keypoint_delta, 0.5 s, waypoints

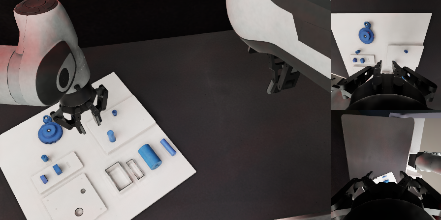R 173 482 381, 1 100 2, 23 2 -97, 85. L -185 703 394, 8 99 -11, 81 0 59, 32. Camera 797, 0 85 52, 100 0 0

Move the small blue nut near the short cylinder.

R500500500499500504501500496 L537526581515496480516496479
